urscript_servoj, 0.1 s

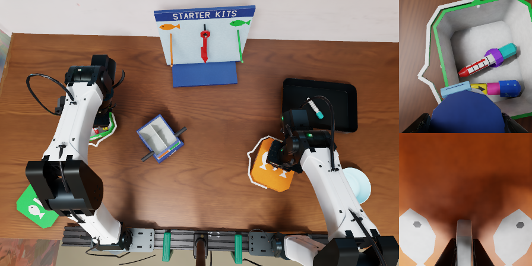R joints 5 90 61 -63 0 24, 254 -236 100, -4 0 -100, -37 -93 1, 9. L joints 2 117 100 -80 -27 -98, 367 347 149, -11 47 -88, 99 16 -4, 45. Camera 145 6 874, 25 1 -97, 3 -100 0
servoj([0.0855, 1.5720, 1.0636, -1.0991, 0.0008, 0.4273]) # right
rq_move(231) # right
servoj([0.0358, 2.0347, 1.7489, -1.3967, -0.4758, -1.7161]) # left
rq_move(137) # left

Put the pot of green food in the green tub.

servoj([0.1114, 1.5620, 1.0914, -1.1106, 0.0031, 0.6282]) # right
rq_move(255) # right
servoj([0.1270, 2.0770, 1.7825, -1.3959, -0.4935, -1.7938]) # left
rq_move(255) # left
